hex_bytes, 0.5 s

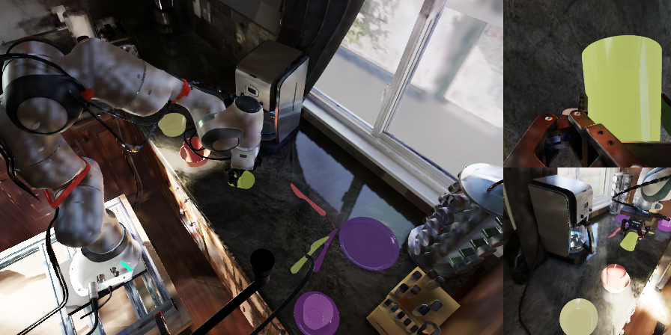R -30 826 661, -6 99 8, 78 0 63, 66. Camera 915, 0 76 65, 100 0 0

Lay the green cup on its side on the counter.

89385292781BC857B9B67
